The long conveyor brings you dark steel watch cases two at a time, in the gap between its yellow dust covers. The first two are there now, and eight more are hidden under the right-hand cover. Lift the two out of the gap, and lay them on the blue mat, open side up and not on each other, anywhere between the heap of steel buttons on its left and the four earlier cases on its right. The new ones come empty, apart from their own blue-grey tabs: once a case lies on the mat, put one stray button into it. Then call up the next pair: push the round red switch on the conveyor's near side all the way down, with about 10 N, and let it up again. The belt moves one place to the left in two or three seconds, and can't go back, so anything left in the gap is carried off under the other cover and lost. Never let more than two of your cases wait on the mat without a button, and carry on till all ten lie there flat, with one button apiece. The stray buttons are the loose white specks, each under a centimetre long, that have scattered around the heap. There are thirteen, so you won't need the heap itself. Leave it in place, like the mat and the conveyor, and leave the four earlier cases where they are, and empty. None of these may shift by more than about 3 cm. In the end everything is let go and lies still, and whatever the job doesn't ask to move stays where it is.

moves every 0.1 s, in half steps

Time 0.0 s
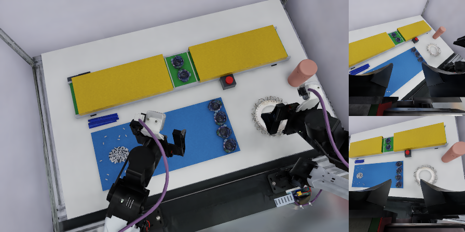C573 R580697315466554577594521527088 L500689302536530588593476471088

R468500525502498503487 L482540480477504508460
R436502549503496505487 L464580460455506518460
R391516588503494505491 L435620436427508529460
R360528614504492503500 L415638417410510536471
R353544623501492497500 L402632417408508540476
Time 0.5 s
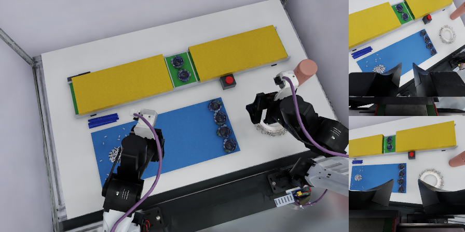C573 R566704326467560573594517528075 L488706296527562573596479482027

R356548619499490494500 L397626422410506541489
R366540613496492493500 L401620425414506539500
R372526612499492494500 L403612428415504536500
R380530605494494490500 L417592436420506533500
R390548598489494483500 L426572445422506532500
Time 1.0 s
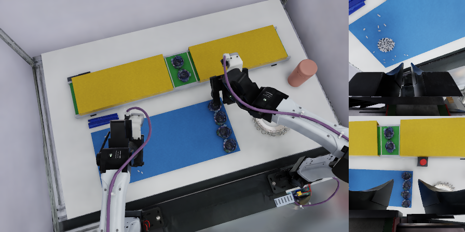C573 R545721342473572564595507531075 L471729285511594531599491492022

R391552597488494482500 L444556481439510527500
R396554597487492480500 L452548513456510524500
R403536593492494486500 L457542513478508514500
R410520589498496492500 L456538504491506509500
R422508578505498502500 L455536493501506506500
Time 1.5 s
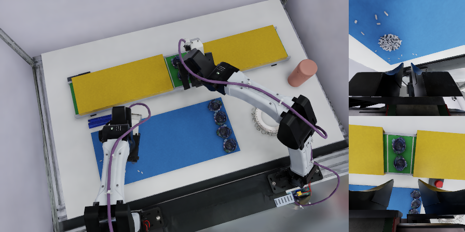C573 R522734361479579557594499535075 L464741284502600503600498491022

R427502575512500509500 L456546483500506504500
R454522553507500505500 L465546467495506503500
R471540539502500499500 L471542461491506500500
R485530527 L482526471491506500500
R489508522 L489512483494506501500
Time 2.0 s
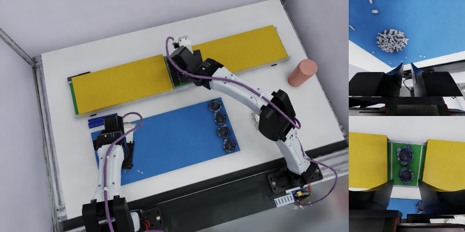C573 R513744368480580557593498536075 L458750279502600500600498492022

R492486518 L493502495497506502500
R493472520506500506500 L493500492497506502500
R495474519506500506500 L494500490496504500500
R495476516505500504500 L496500489494504501500
R497482515 L496500489
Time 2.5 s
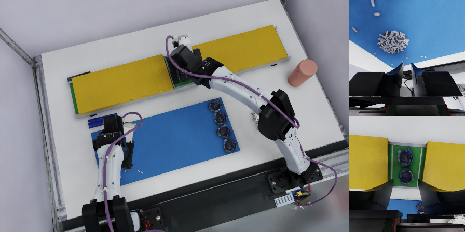C573 R512742370478579558593499536075 L457750279501600500599499490022

R497488511 L499500489
L499500489
R503510496 L500500491
R503512496 L502500495
R503510496
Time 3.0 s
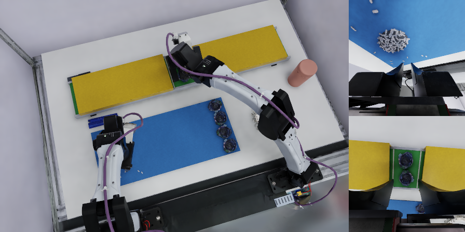C573 R511740371477578559593500536075 L457750278501600499599499489022

R503506496
R503504496
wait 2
R503514498 L500508500503502501500
R505526497 L500516500503504501500
R503534498 L501522497
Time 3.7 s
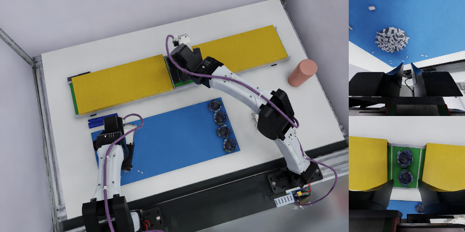C573 R513744370479579557593499536075 L457751277501600497599499489022

R500532500 L500524500
R494516506505500504500 L499522507
R492514507506500506500 L499522510
R492512507505500504500 L499518510
R494514506505500504500 L498512508
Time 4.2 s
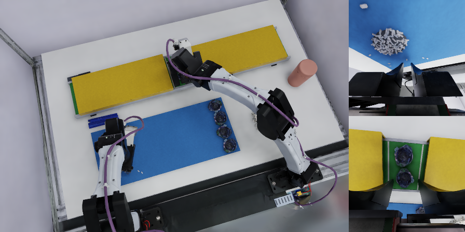C573 R513748370480579557593498536075 L457754276501600497599498489022

R494508506505500504500 L499508507
R496508505 L499506507
R496504505 L500506504
R496500505 L500506504
R497502502 L500504504
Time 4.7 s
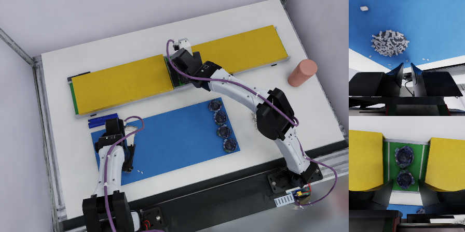C573 R513749370479579558593499536075 L457755277501600498599499488022

R497500502 L500502504
R498500501
hold
hold
hold
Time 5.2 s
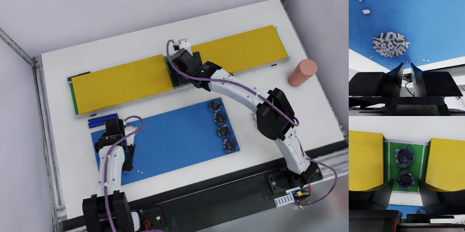C573 R512749371478578558593499536075 L457755277501600499599499488022

R500498500500502500460 L500504500
R500496500500502500460 L498510501
R500494500500502500460 L499514503
R500490500500502500460 L498516505
R492458482500498500460 L500512504
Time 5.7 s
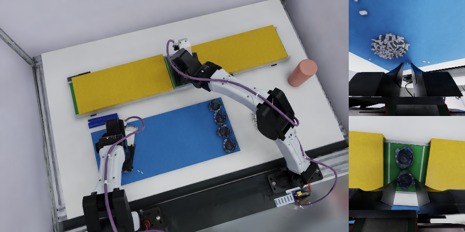C573 R512749371478578559593499536054 L457757277501600498599499488022

R481424462498496501460 L498506505
R455406440505478509490 L499504503
R431390422510462517490 L499504503
R426402388511446519490 L499504503
R431420367509438516490 L499504503
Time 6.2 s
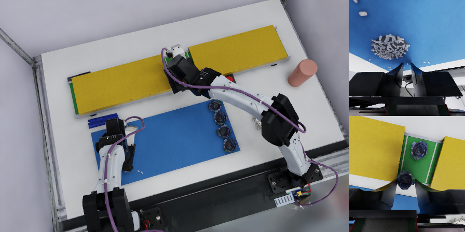C573 R506742358468578554586500550054 L457757277501600498599499488022

R434440344507430512490 L499504503
R429454331505424509490 L499504503
R429458336506426510490 L499504503
R429454347508432514490 L499504503
R436470376510450517490 L499504503
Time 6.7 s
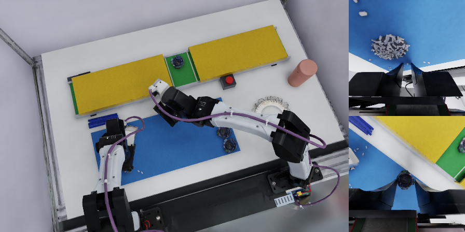C573 R496742327448578536558500582054 L457757277501600498599499488022

R441488398510468517490 L499504503
R461520430507482512490 L499504503
R476546454502490508490 L499504503
R490546483501496506490 L499504503
R495544498500500504490 L501504502
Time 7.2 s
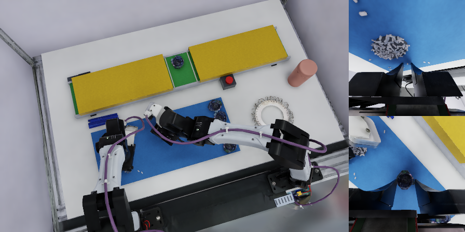C573 R493750313443576530547500588054 L457757277501600498599499488022

R491532505 L500504504
R489520504 L501504502
R497516502498502501490 L499504503
R506518499497502495490 L499504503
R506516499497502495490 L499504503
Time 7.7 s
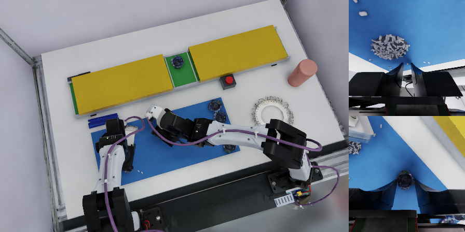C573 R493754313443576530547500588054 L457757277501600498599499488022

R506514499497500495490 L499504503
R504510500 L499504503
R504508500 L499504503
R504508500 L499504503
R504508500 L499504503
R504508500 L499504503
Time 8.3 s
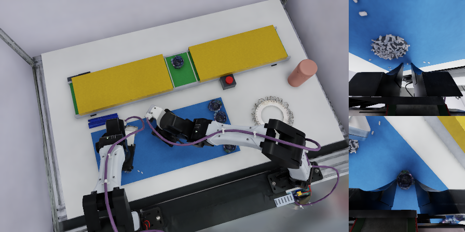C573 R494756313444577530547500588054 L457757277501600498599499488022

R503504501 L499504503
L499504503
L499504503
R500496500499502498516 L501504502
R499492498499502498516 L499504503
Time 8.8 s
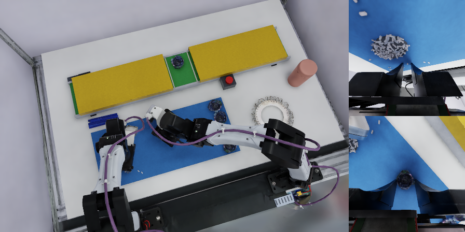C573 R494756314445578530547500588061 L457757277501600498599499488022

R500474500499502498515 L499504503500502500478
R494456494 L499506503500502500478
R501424497497498499500 L499506503500502500486
R504392503496498497500 L499504498
R507364553502506503500 L497486499
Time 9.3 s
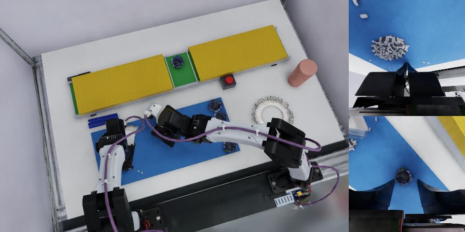C573 R496751314450582528548499588069 L457757278501600499599498487002

R509344603509516511500 L497470499
R520372647510528515500 L510432510500498500499
R530410664512534514500 L523396521500496500499
R539452661509534509500 L545386578529484502499
R541484656506534503500 L571394619553472505499
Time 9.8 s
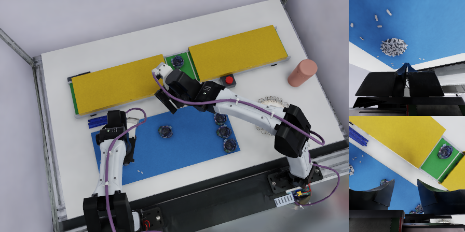C573 R501734344452577541565500576069 L460748285500600504599501487002

R535500661507536501500 L598426626563466502499
R534498669511540503500 L614446636567464497499
R521488649511536508500 L621460627565466494499
R510480625510530510500 L622464617563470490499
R489472604512518518500 L600468598551474490499
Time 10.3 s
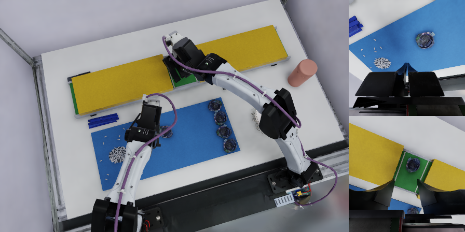C573 R507737374461575553580498560069 L482744304498593536600504497002

R474470597516510521500 L579476580541478491499
R484498571512506514500 L557490569527480492499
R492520552506504506500 L550498566521484493499
R494516526 L539512549510488494499
R485498515506498506500 L529518536504492495499
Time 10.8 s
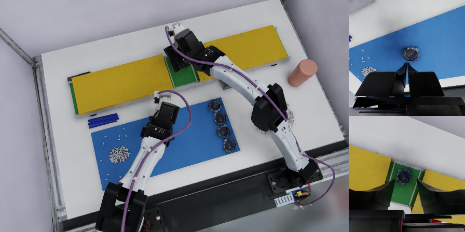C573 R508744385463574556583499556069 L492750310497591542600503502002

R483478507507498508500 L519500530507492496499
R482466505509496509500 L517482530509494495499
R482466505509498509500 L516470528513494495499
R482466505509498509500 L515466526513494495499
R484466504508498507500 L513468527511494496499
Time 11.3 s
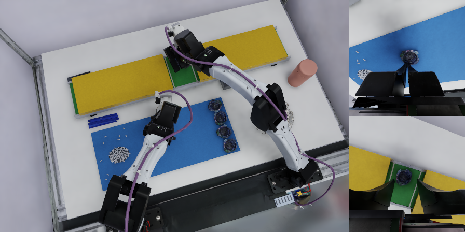C573 R507744385463574556583499556069 L493753311496591541600502504002

R486468503507498508500 L511468524511496496499
R490472503506498506500 L510470522510496497499
R493472504505498504500 L505478513506498499499
R494476501 L503486505
R496478500 L500492500
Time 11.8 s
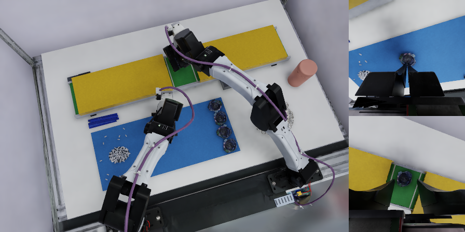C573 R507743386462572557583499556069 L494750315497589545600501506002

R498478501 L498494497
R498480501 L498496497
R500486500 L498496497
R502496499 L498496497
R504508495 L499496498
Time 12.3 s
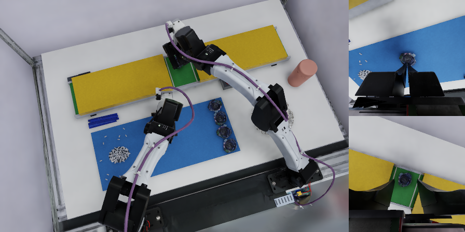C573 R506739387460570559583500556069 L494749314496589545600501506002

R504514495
R504514495
R504514495
R503512498
R502510499
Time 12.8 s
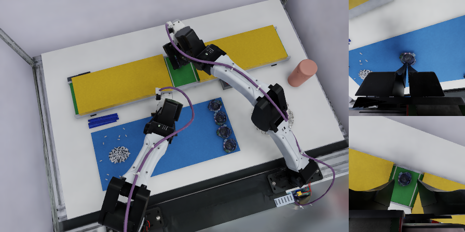C573 R506739387460571558583500556069 L494749314496589545600501506002

R502510499
R502508499
R502508499
R500508500
R500508500
R498520497 L502514499
R495534491 L502528499
R495542491 L502534499
R494542494 L501540497
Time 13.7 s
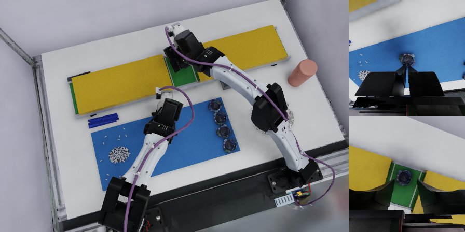C573 R507745385462573556582499557069 L494749315497588546600500506002

R488524500505500504500 L500540491
R487514505506500506500 L499538489
R489510504506502506500 L499530489496500500514
R489506504506502506500 L498526488494500501513
R490510503505502504500 L498510488494500501512
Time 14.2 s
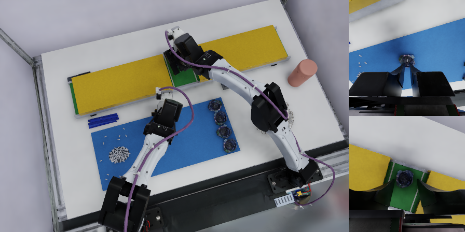C573 R507749385462573557582499557069 L494749316497588548600500506014

R492510502 L498494488494500501500
R492508502 L466484468487504501500
R494508501 L436474455482506501500
R494508501 L398474444464508497506
R495508498 L369482438447508495506
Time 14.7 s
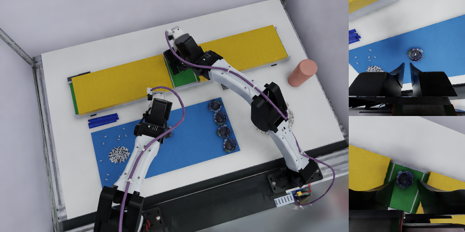C573 R506749385461572557582499557069 L484744312497591541600501507018

R495508498 L356496434436508492505
R496508500 L356510427433510491500
R496508500 L357524428432506490500
R496508497 L360526438435504490500
R497508499 L384526468450504489500
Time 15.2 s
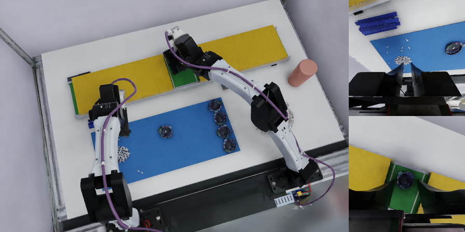C573 R506749386460571558582499557069 L452742307496599512599503514020

R499508498 L406530491463506491500
R501508497 L433540491476508490500
R501508497 L447550491486508492500
R501508497 L456558483492508493500
R501508497 L456562486494504494500
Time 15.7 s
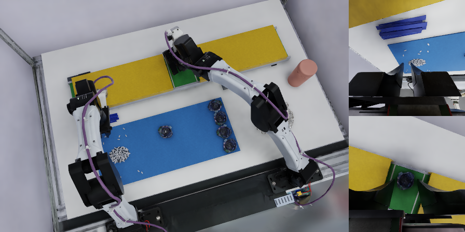C573 R506749386460571559582499557069 L437745308496600505599503513020

R502508499 L471570477491504491500
R501508497 L488578466484504488500
R501508497 L503568464483504486500
R502508499 L510554472486504487500
R502508499 L511540478490502490500
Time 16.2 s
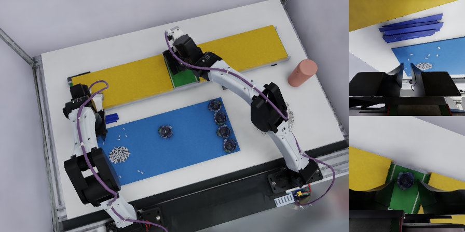C573 R505749386461571559583500556069 L433751307497600502599503511020

R502508499 L512536480490502490500
R502506499 L512534480490502490500
R504506500 L512534477490502490500
R504506500 L512532480490500490500
R505506502 L508522486493500492500
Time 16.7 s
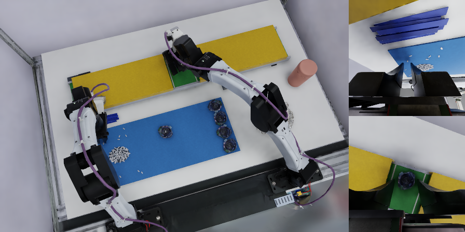C573 R505749385460571559583500556069 L434754305499600499599501511021

R504506500 L504508495
R504506500
R504506500
R503506501 L500496500
R502506499 L500496500
R502506499 L498496501
R501506497 L498496501
R501506497 L498496501
R501506497 L498496501
R502506499 L498496501
R502506499 L498496501
R501506497 L498496501
R501506497 L498496501
R501506497 L498496501
R502506499 L498496501
R502504499 L498496501
R502506499 L498496501
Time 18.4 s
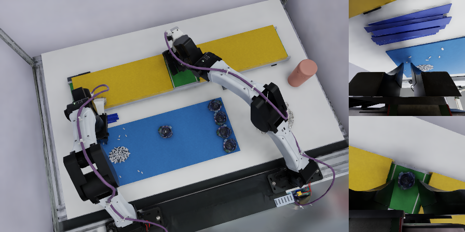C573 R505749385460571559583500556069 L435756304502600498599498511021

R501504497500498500460 L499500503
R501504497500498500460 L499506503
R502502499499500498460 L499510503
R503498498499500498460 L500514500501502502500
R494458485502498503460 L502512499
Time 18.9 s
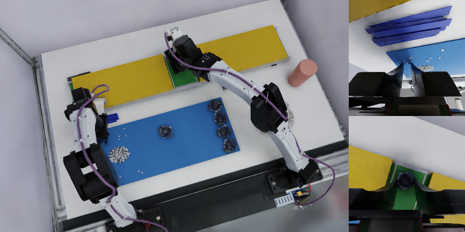C573 R505749385460570559582500557049 L434757304502600498599499511021

R484416472507494508460 L501510497
R482400435509484511490 L500504500
R480384399513474516490 L500504500
R487388354513466516490
R486390339515464519490
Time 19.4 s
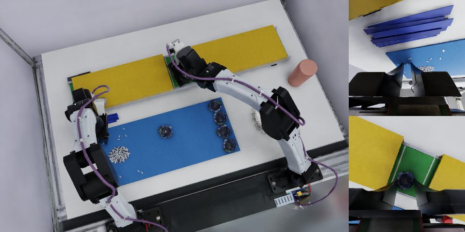C573 R508748371459574553578500562049 L434757304501600499599499510021

R488400338518464520490
R490402350520466523490
R490404359521468525490
R491408361521470525490
R486412352517466527490
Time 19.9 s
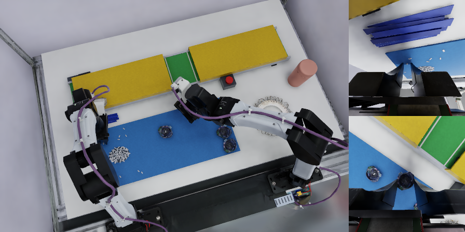C573 R515747330450577539561500579049 L434757304501600499599499510021

R484418344515462526490
R480416358517466530490
R477414373518472533490
R470436393516480537490
R465458405513488536490
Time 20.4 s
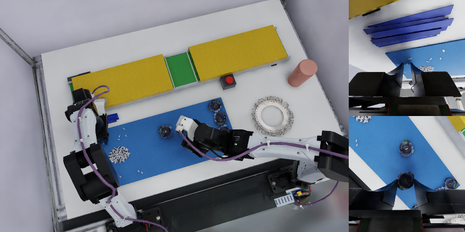C573 R518745299438574528540499592049 L434757304501600499599499510021

R470496437508496530490
R475524463504502523490
R476522495503508521490
R475518512503510519490
R468492516505508522490
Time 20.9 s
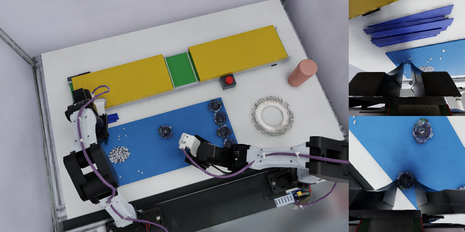C573 R520756290438574525537499593049 L434757304501600499599499510021

R463486516504508523490
R471496514504508516490
R481508511503508510490
R481508511503506510490
R480508513503508510490
R480506513503508510490
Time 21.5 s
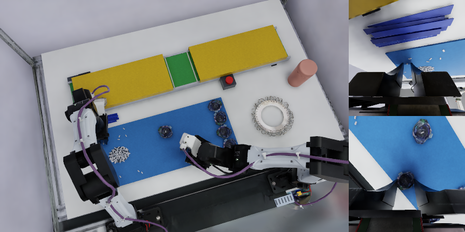C573 R520756290437574525537499593049 L434757304501600499599499510021

R479506512503508510490
R479504512503508510490
R479504512503508510490
R479504512503508510490
R479504512503508510490
R490504506503508510490 L500504500499500498479
R500502500503508510490 L500504500499500498479
R501502502503508510516 L500504500498500501487
R499500503504508507516 L496502500
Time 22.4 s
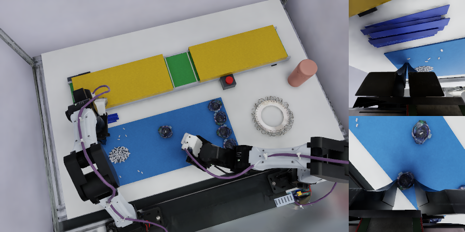C573 R521755291436571528539499592055 L435757304503600499599498510002

R499482503502506503515 L496484500
R493466495 L496468500
R503438498495498498500 L513432499500500500499
R514408504493494495500 L530398501
R542396538488498491460 L564390521522502499499
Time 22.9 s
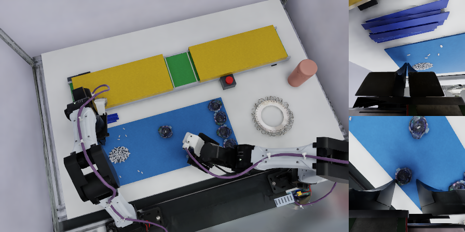C573 R525753291441576526539498592058 L436753304502600497600499509002

R557390574488504491460 L593394540542504502499
R557406610487516489460 L630420524550506500499
R550428619485522485475 L649452504549506498499
R548448624484522484480 L665474496549506493499
R555462632483524482494 L671478499551504492499
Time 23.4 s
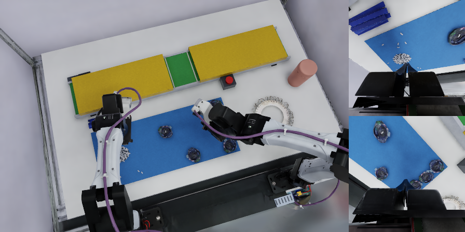C573 R536742314455585527555503583000 L460743301499598519600501498002

R568470639482526480500 L677474509555504492499
R573470640485526481500 L677468514559504490499
R569464645488528482500 L683464520562508488499
R567460646492530482500 L686462522565510485499
R541458635496522489500 L667476503556512485499
